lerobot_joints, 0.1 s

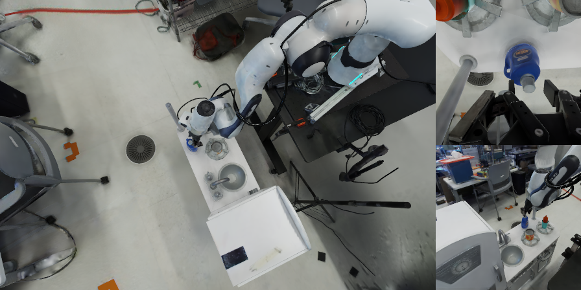R joints -5 82 4 -68 -12 166 6, 749 -18 140, 28 0 -96, 1 100 0, 46. Camera 742 315 1256, -9 -22 -97, -93 38 0
{"j1.pos": -5.4, "j2.pos": 81.5, "j3.pos": 3.7, "j4.pos": -67.7, "j5.pos": -12.3, "j6.pos": 165.5, "j7.pos": 6.3, "grip.pos": 53}

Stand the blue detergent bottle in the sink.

{"j1.pos": -5.1, "j2.pos": 87.5, "j3.pos": 4.0, "j4.pos": -59.3, "j5.pos": -12.0, "j6.pos": 163.8, "j7.pos": 5.6, "grip.pos": 53}
